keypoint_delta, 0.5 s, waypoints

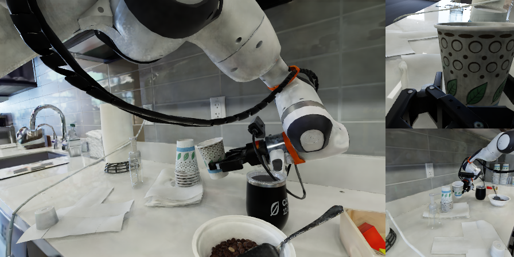R 57 167 592, -89 24 38, 38 -6 92, 73. Camera 268, -1 9 100, 100 6 0

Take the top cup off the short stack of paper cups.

R503547503503502494496515488
